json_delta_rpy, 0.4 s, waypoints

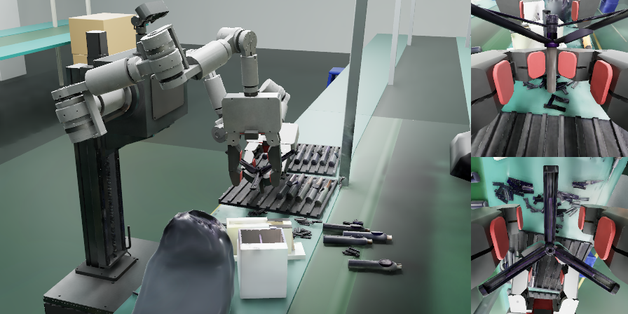R 439 -95 168, 4 9 -100, -99 -16 -5, 106. L 431 -21 130, 8 -91 -41, -100 -5 -8, 2. Camera 935 -1681 852, -32 88 -34, 94 34 0

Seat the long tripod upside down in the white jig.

{"right": {"position": {"x": -1.1, "y": 2.1, "z": -1.6}, "rotation": {"roll": -1.8, "pitch": -0.9, "yaw": -0.3}, "grip": 0.96}, "left": {"position": {"x": 0.2, "y": 0.1, "z": 0.1}, "grip": 0.00}}
